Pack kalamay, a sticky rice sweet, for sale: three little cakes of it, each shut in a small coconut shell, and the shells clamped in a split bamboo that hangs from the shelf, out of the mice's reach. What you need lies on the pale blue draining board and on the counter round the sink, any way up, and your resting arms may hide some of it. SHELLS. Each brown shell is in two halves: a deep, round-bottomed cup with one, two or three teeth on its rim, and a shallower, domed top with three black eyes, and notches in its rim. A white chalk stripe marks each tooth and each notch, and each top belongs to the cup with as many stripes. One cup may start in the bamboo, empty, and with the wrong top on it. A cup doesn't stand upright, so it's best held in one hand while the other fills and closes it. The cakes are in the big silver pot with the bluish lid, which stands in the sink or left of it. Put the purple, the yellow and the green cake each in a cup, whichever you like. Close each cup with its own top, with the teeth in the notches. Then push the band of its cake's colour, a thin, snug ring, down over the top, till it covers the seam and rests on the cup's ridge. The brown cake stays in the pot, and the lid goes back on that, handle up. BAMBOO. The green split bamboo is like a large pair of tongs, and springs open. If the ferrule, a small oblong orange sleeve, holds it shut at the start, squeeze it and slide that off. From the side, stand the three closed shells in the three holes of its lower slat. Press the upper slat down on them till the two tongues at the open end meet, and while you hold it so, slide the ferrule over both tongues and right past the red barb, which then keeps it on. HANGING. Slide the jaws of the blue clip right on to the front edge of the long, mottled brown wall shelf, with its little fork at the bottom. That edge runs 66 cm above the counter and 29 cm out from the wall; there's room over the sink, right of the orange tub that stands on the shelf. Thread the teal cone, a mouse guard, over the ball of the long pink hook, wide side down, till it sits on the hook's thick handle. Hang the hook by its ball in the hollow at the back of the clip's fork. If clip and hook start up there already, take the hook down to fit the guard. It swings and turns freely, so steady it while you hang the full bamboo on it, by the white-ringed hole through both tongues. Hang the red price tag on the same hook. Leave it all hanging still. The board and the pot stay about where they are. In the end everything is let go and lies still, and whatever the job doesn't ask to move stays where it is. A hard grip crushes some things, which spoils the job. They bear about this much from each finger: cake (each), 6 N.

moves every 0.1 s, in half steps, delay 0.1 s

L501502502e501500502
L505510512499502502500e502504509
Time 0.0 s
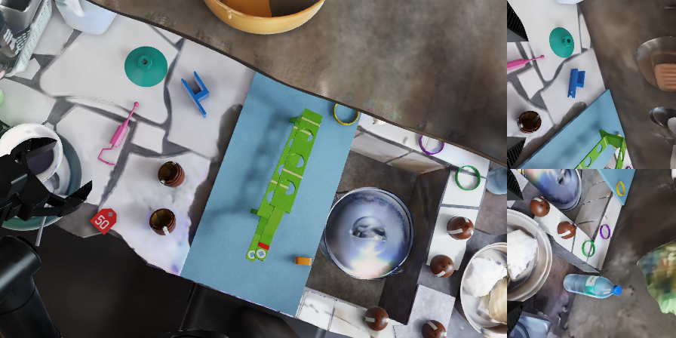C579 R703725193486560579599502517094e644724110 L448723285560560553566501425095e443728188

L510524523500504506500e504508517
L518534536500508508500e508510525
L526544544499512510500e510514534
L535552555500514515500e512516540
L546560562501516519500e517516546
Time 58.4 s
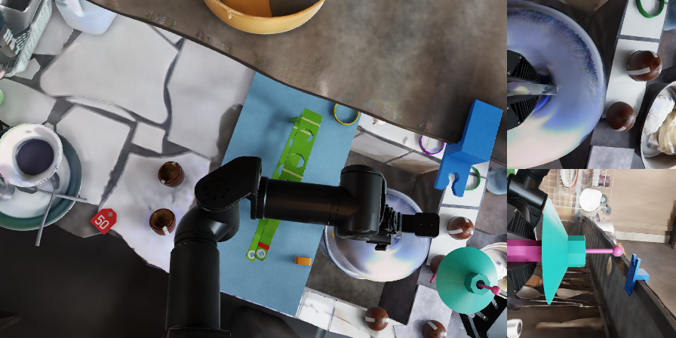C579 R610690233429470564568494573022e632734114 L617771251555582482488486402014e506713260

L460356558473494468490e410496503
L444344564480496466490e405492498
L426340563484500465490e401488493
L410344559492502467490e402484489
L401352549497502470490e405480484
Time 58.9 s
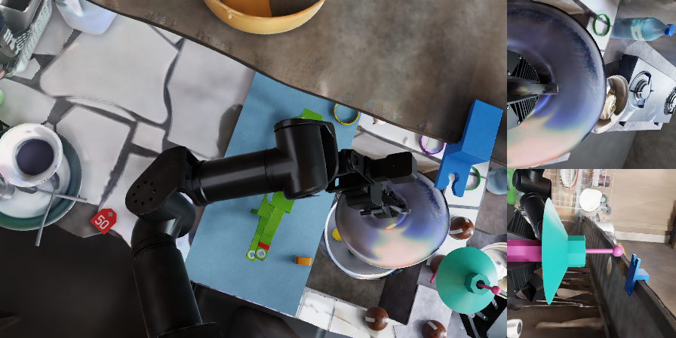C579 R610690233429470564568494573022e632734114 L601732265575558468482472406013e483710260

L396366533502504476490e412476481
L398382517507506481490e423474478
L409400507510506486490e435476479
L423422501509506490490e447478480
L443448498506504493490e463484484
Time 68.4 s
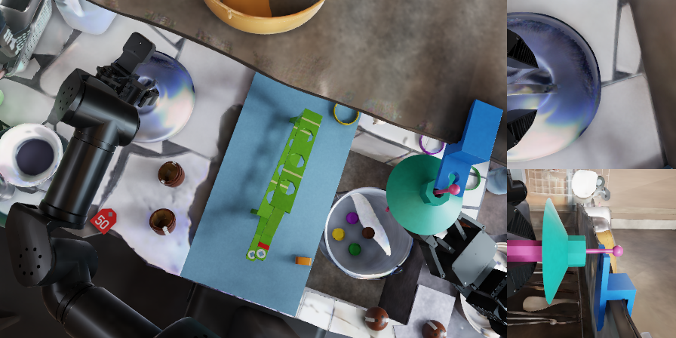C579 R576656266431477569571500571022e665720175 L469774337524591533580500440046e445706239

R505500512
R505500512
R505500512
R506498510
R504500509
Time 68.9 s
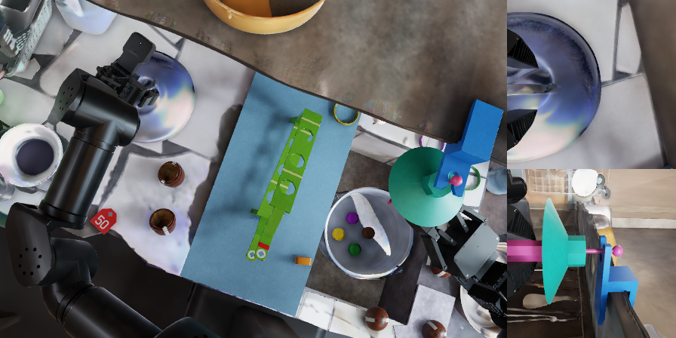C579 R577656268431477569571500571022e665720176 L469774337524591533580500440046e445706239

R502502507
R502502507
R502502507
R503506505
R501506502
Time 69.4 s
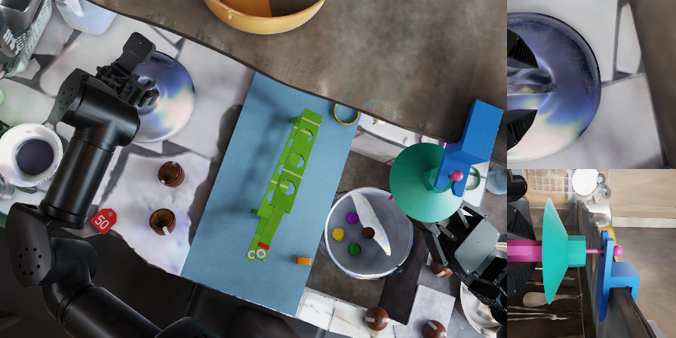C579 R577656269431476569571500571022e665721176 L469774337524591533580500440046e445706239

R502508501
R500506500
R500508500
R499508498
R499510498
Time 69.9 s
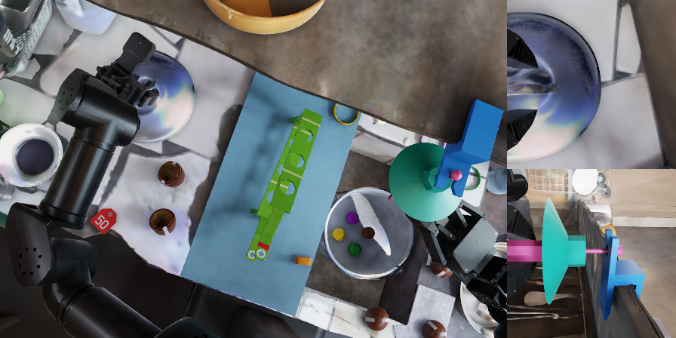C579 R578658269432476569571500570022e665721175 L469774337524591533580500440046e445706239

R499506498
hold
hold
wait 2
R500500500500500500526
R500500500500500500526
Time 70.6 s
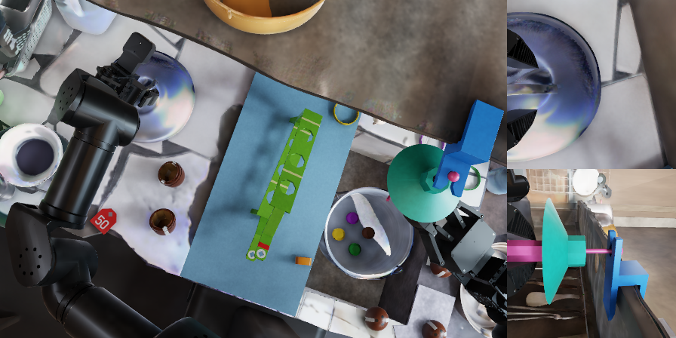C579 R578659269431476569571500571023e664722175 L469774337524591533580500440046e445706239

R500500500500500500523
R500502500500500500510
hold
hold
hold
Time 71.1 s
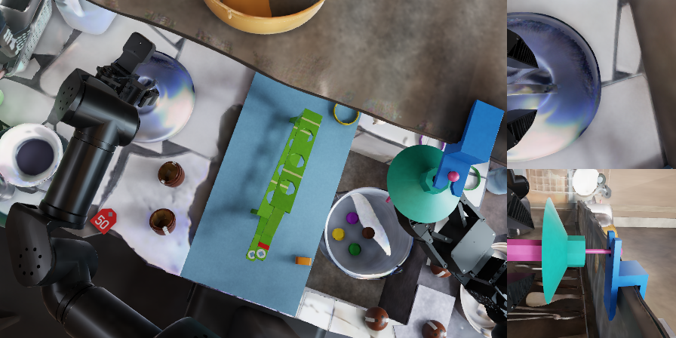C579 R578659269431476569571500571047e665722174 L469774337524591533580500440046e445706239

hold
R508502494
R516506486
R514504487
R511504488
R514504487
R516504488
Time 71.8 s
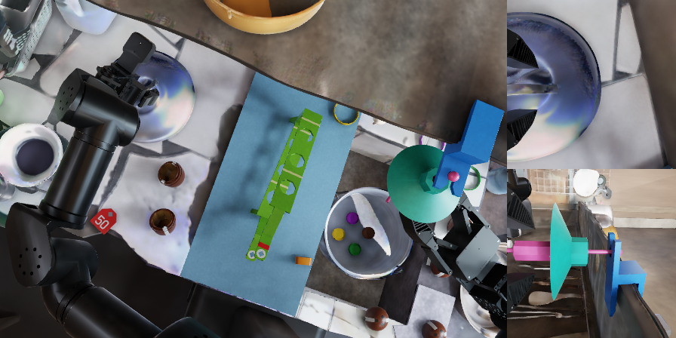C579 R581660266431476569571500571047e666722169 L469774337524591533580500440046e445706239

R513506489
R511506488
R511506488
R511504490
R508504492
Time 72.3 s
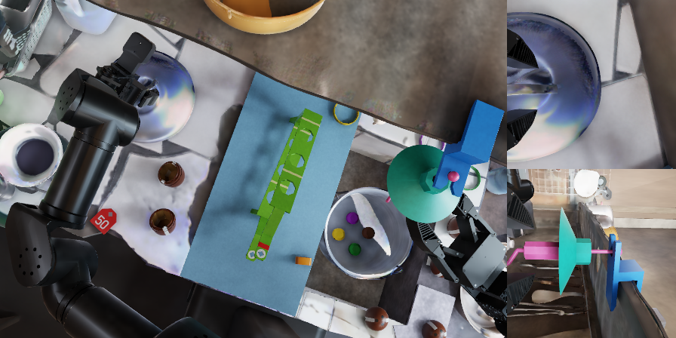C579 R584661263431476569571500571047e667721163 L469774337524591533580500440046e445706239

R508504492
R508504494
R508502494
R506502493
R505502495
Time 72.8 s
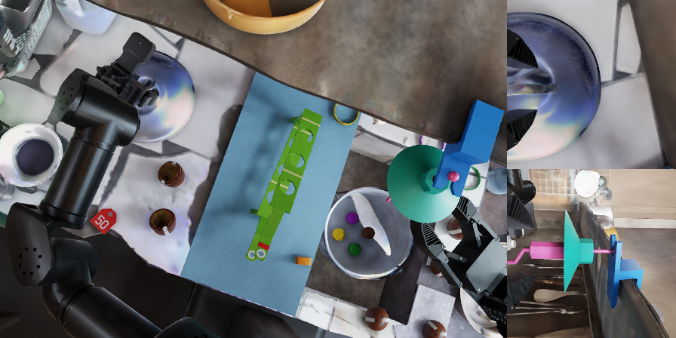C579 R585662261431476569571500571047e668721159 L469774337524591533580500440046e445706239

R505502497
R505502497
R505502495
R505502495
R505502495
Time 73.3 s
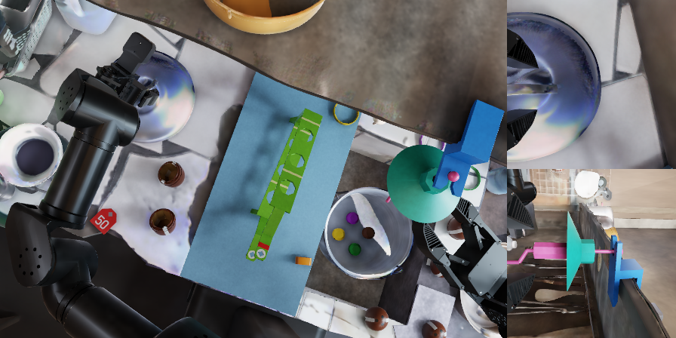C579 R586663260431476569571500571047e668721157 L469774337524591533580500440046e445706239

R505502495
R505502495
R505502495
R505502495
R505502497
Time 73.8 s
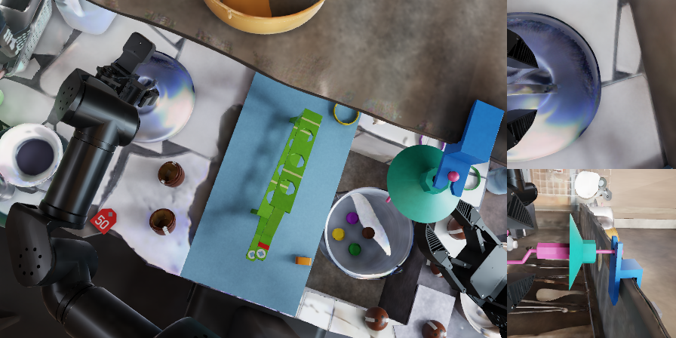C579 R587664259431476569571501571047e668721154 L469774337524591533580500440046e445706239

hold
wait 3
L502500501e499502498
L504504501506500502500e494506490
L503506503514500504500e488512476
L504506501519500505500e482516464
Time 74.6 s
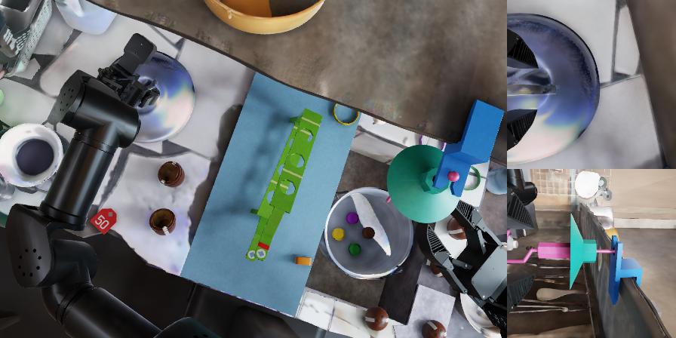C579 R588664259431476569571500571047e668721154 L470775337523590537580504440046e444707236

L502500499523500506500e477516455
L501492498528498505500e474514450
L497484497528496505500e473508445
L491476494527494507500e474502448
L489466493525494507500e476498450
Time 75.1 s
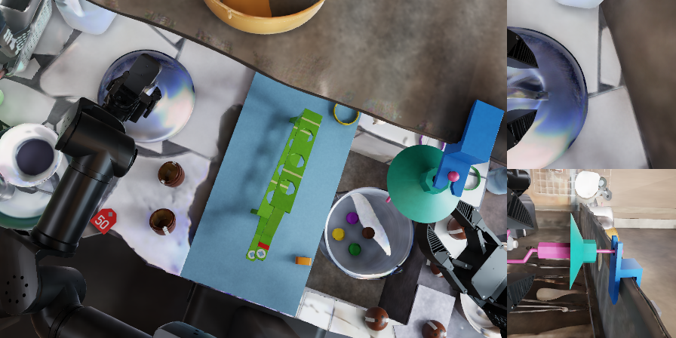C579 R588664259431476569571500571047e668721153 L469772338516579559582523447046e439710225

L490466491521494506500e478494457
L494470492517494505500e484494467
L498482493512498503500e489494479
L501492496e496498491
hold
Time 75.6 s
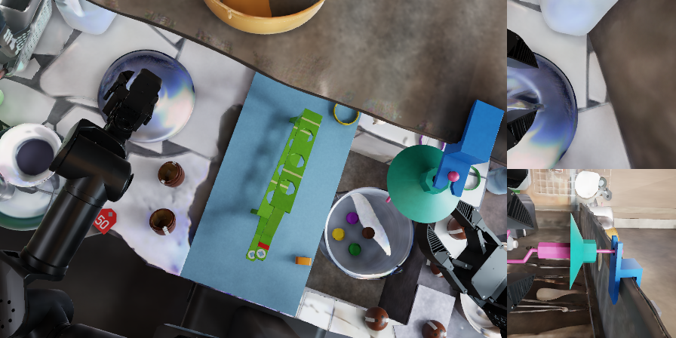C579 R588664259431476569571500571047e668721153 L467766337512571569582532453046e435710218

hold
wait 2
L510506492499500498500e501506496
L541524471499498487500e504524476
L575542441501494473500e508546446
L594552409502488461500e514560413
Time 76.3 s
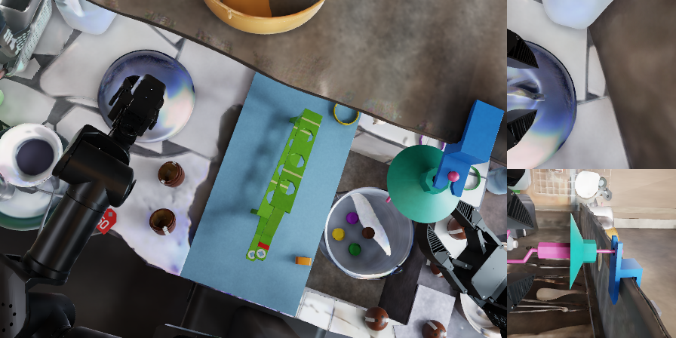C579 R588664259431476569571500571047e668721153 L475770332516569570586525455046e436714210

L585542388501478455500e518560385
L560526373499468454500e524550361
L526508370497458456500e529532348
L492494374496450462500e534510346
L463484381493448471500e536490354
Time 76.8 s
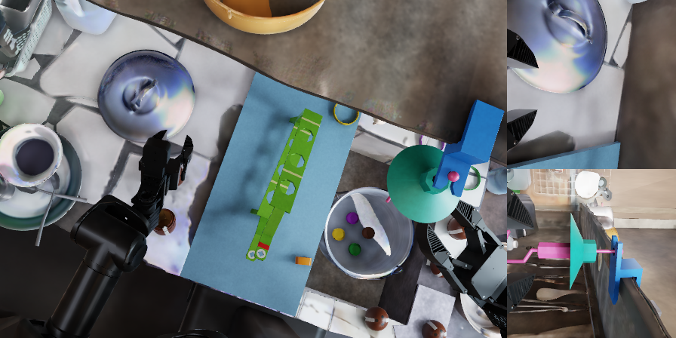C579 R588664259431476569571500571047e668721153 L487774302518562577598488487046e442724181

L453482393491454479500e537478375
L456482416493462486500e531474405
L470488449496476493500e519480443
L487494478497492497500e508490477
L497498495
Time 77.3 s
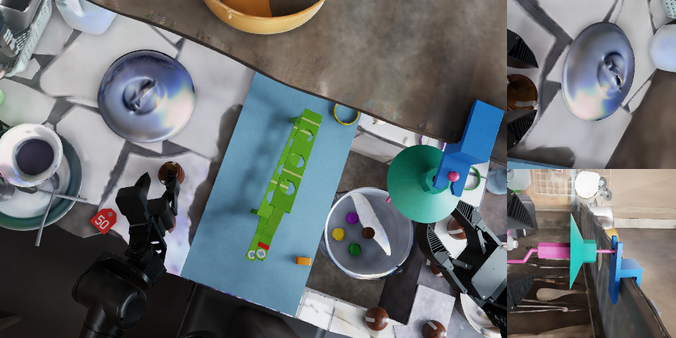C579 R588664259431476569571500571047e668721153 L478771284504565576596477514046e449721158

hold
hold
hold
L516526494497490479500e521514491
L546574481490472442500e556538477
L556590475486468434500e566544476
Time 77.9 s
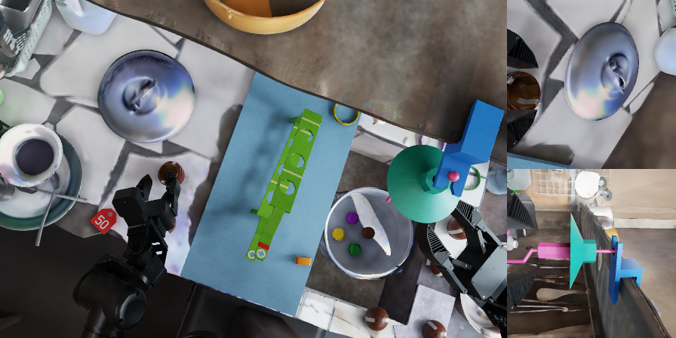C579 R588664259431476569571500571047e668721153 L482777282510565575589460523046e452722157

L533554486491482464500e538524489
L508512500498494491500
hold
hold
hold
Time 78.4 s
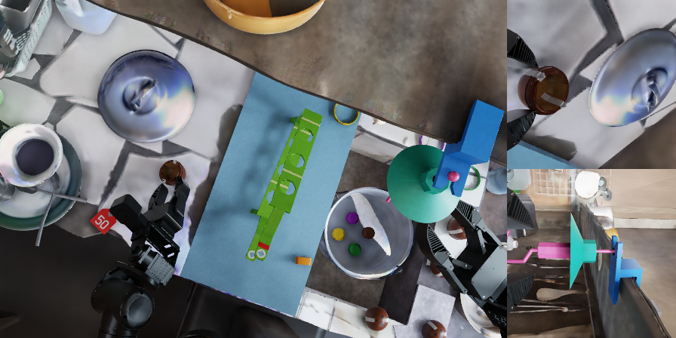C579 R588664259431476569571500571047e668721153 L486783281514566574579448532046e459727154

L500502500500500500528
L500502500500500500528
L500500500500500500521
L500500500500500500508
hold
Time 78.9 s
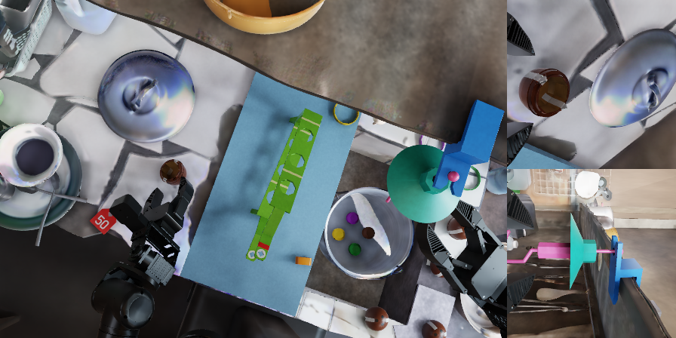C579 R588664259431476569571500571047e668721153 L486784281514566574579448532073e459727154

hold
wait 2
L502508509507500512500
L504516516512500524500
L514516510508500517500e495504511
L512514511505500512500e481500518
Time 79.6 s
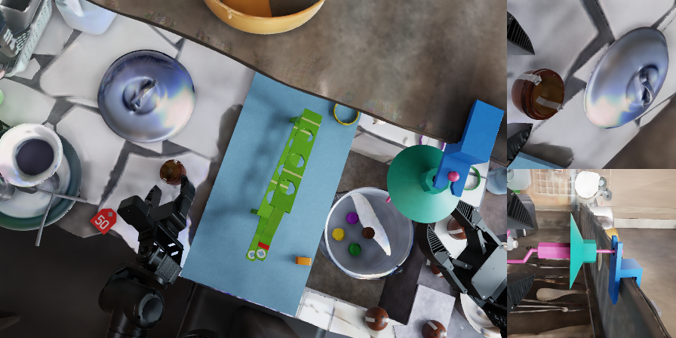C579 R588664259431476569571500571047e668721153 L487785283506563578584455530073e461729155

L505518514505500514500
L507518512504500509500
L507514514
L502512515e482502522
L500510515e477498525
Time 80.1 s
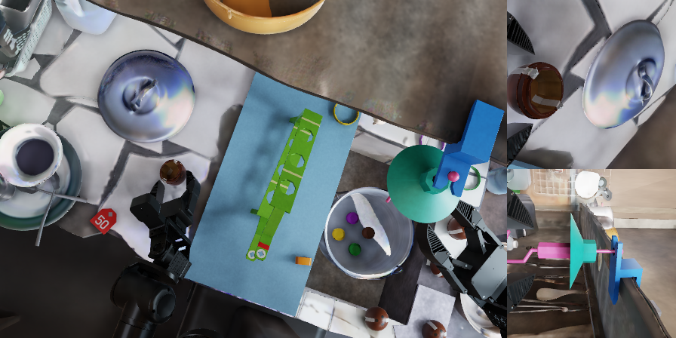C579 R588664259431476569571500571047e668721153 L487789287501561580587460529073e459731159

L501512511
L503508505500500500460
L501502502500500500460
L501502498500500500460
L501504498500500500460
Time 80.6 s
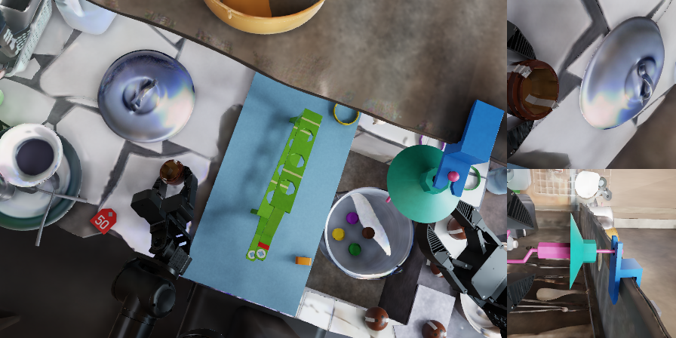C579 R588664259431476569571500571047e668721153 L487790288501560580587460528060e457731161

L501504498500500500460
L501504498499500502460
L501490498
L501478498
L500478500
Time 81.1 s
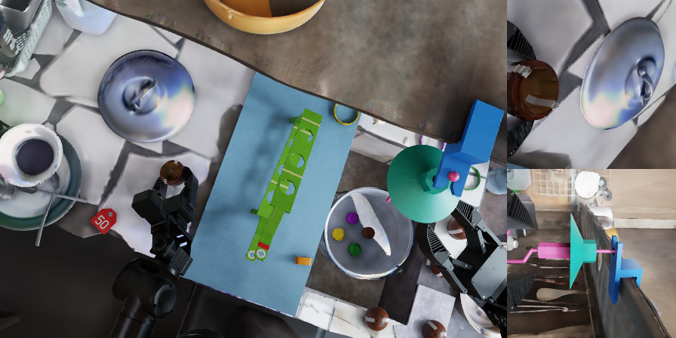C579 R588664259431476569571500571047e668721153 L488789288501561579587461529060e457730161

L497474503e483488504
L498472501e480486505
L499474504
L499486502
L499494502
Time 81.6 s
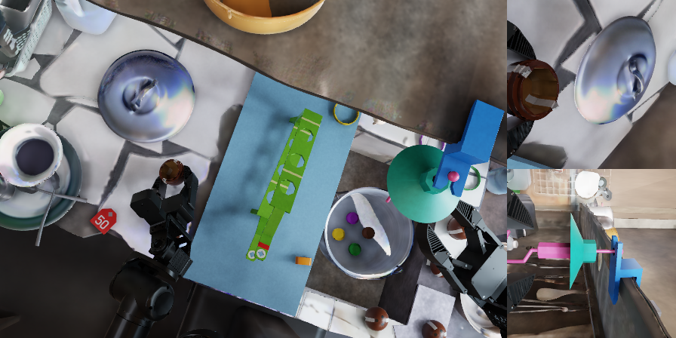C579 R588664259431476569571500571047e668721153 L487784288501561580588461529060e454729162

L499496502
L499496504
L499496504
L499496502
hold
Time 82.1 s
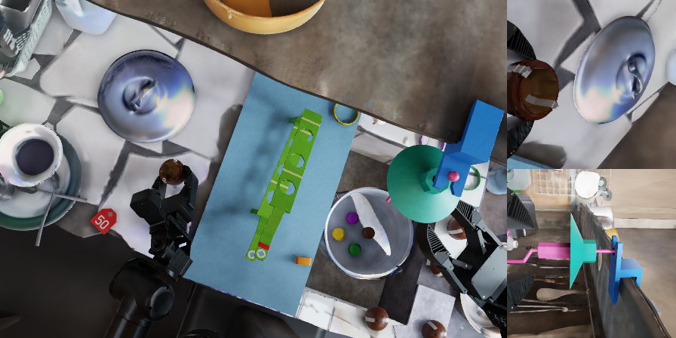C579 R588664259431476569571500571047e668721153 L487784288501560580588461529060e454729162

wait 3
R506538518493502496500e499502498
R518642558471506486500e494508492
R535782588439510474500e488514484
R525710556455508482500e490510489
R529756524446506478500e489512485
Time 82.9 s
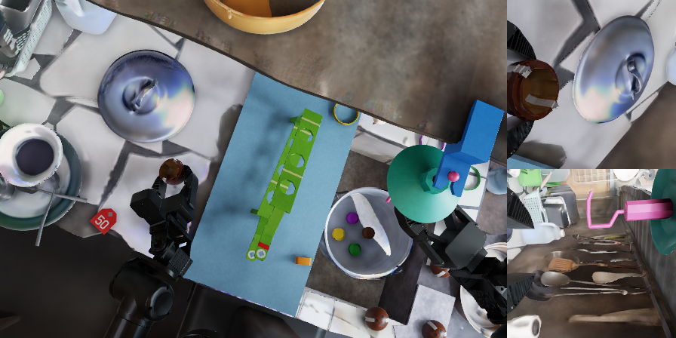C579 R592701271434505575575509566047e667723151 L487784288501560580588461529060e454729162

R540848490429502465500e486514482
R528762480444502477500e489512485
R520702454457500483500e491508487
R523668452465500483500e493506488
R513614460473500491500e496504491
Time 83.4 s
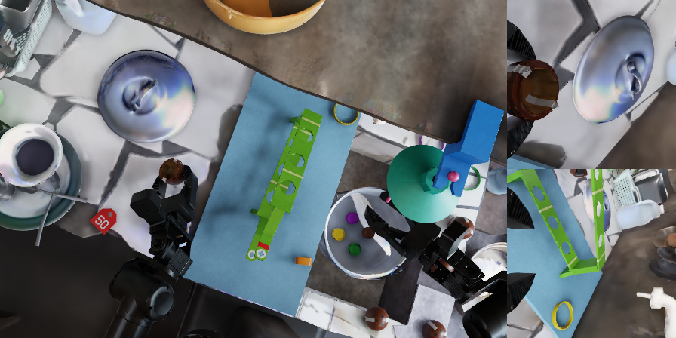C579 R600763264441551563579520558047e665725148 L487784288501560580588461529060e454729162

R503522490
hold
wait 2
R505518503499500498500e497504505
R520562511490504491500e486518515
R533622515480508482500e474534530
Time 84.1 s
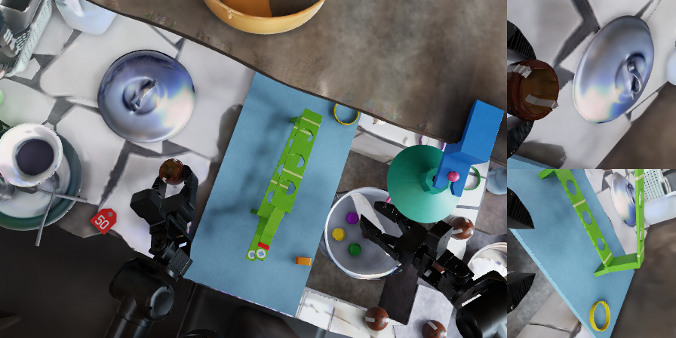C579 R602771264444556561580519556047e662727150 L487784288501560580588461529060e454729162

R539666510474508475500e462542544
R540692496467506467500e453546554
R538694483464502464500e449544561
R533676476464498462500e448538565
R530646473468496463500e451528562
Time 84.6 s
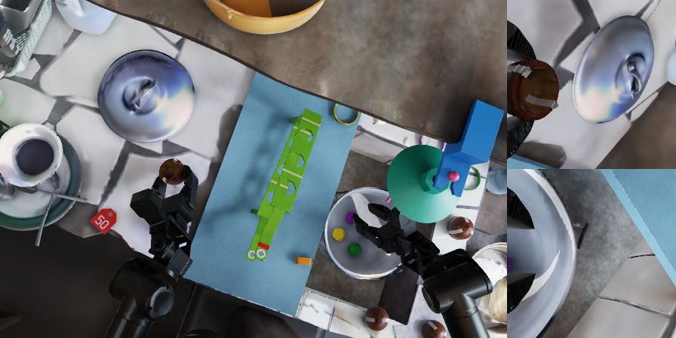C579 R614817263469585543587507549047e653736161 L487784288501560580588461529060e454729162

R523604477477496469500e460520550
R515560483487498480500e475510531
R506524493494500492500e490504514
R502506501
hold
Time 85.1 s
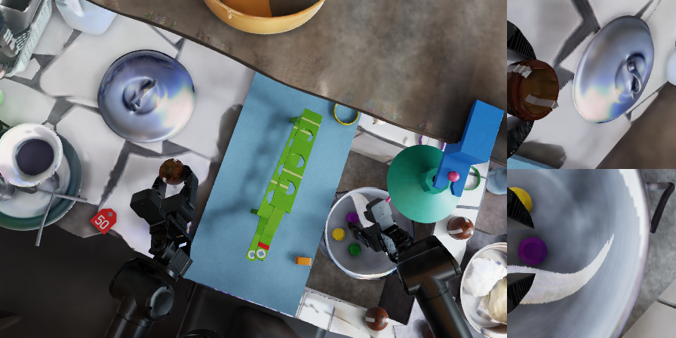C579 R617831260481593533586500550047e646740169 L487784288501560580588461529060e454729162

hold
hold
R498512501
R495522503
R495518503
R497516503
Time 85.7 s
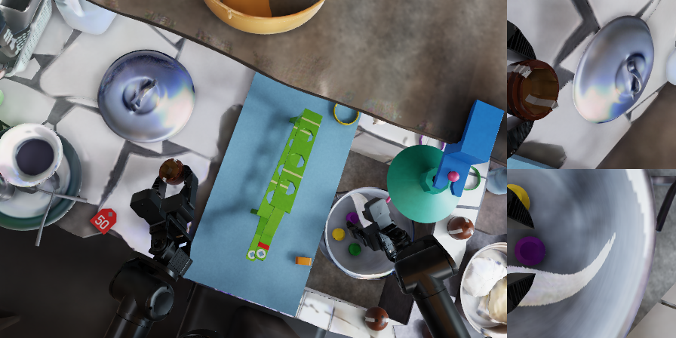C579 R617834260481593532586500550047e645740170 L487784288501560580588461529060e454729162

R498516508
R495516505
R494514507
R496516507
R497516505
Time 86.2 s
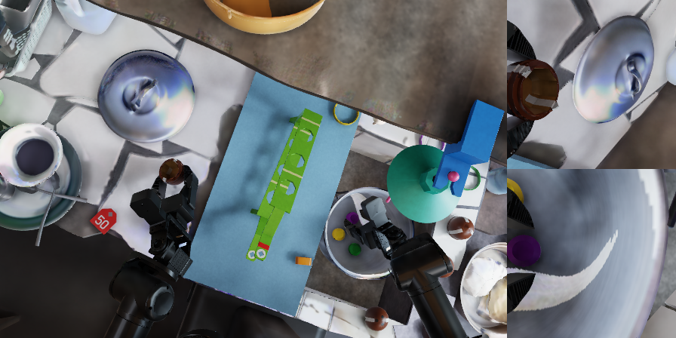C579 R616838261482593533587500550047e643741171 L487784288501560580588461529060e454729162

R497512503
R497504503500498500495
R498500501500498500495
R499500502500500500495
R500500500500500500495
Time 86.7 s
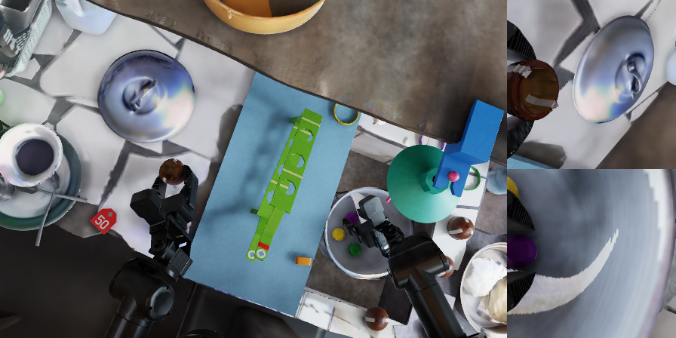C579 R616839262481593532586500551043e642741173 L487784288501560580588461529060e454729162

R499500502500500500495
R499500502500500500495
R500500500500500500495
R498500499500500500495
hold
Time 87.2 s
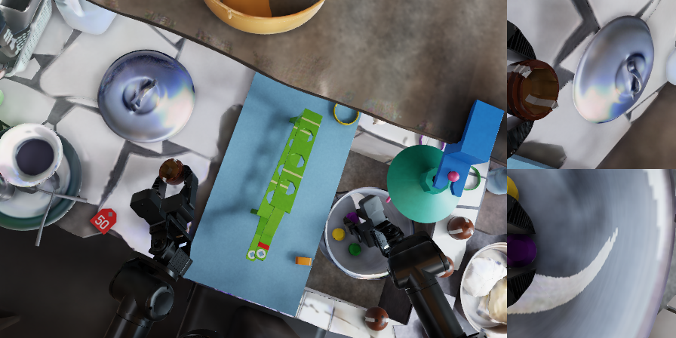C579 R616839262482593532586500551036e642741173 L487784288501560580588461529060e454729162

hold
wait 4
R501488498
R503476497
R504480499
R506480500
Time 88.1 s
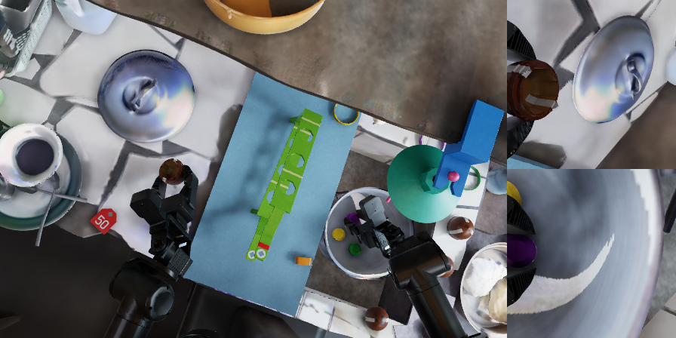C579 R616836262482593532586500551036e643741172 L487784288501560580588461529060e454729162

R503476495
R506480500
R504490501
hold
hold
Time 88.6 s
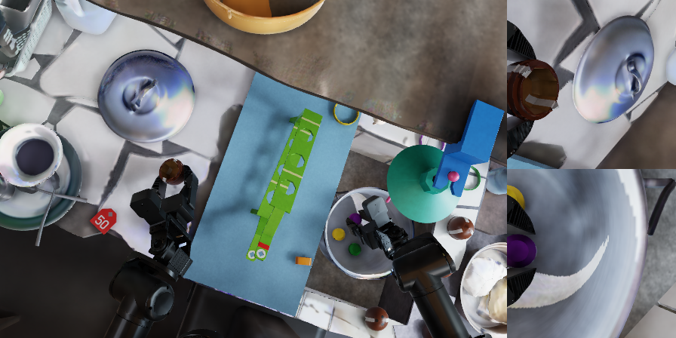C579 R616833261481593532586500551036e645740171 L487784288501560580588461529060e454729162

hold
hold
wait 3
R500490500501500504500e506498493
R500460500503498513500e517492482
R504420501507494520500e534484465
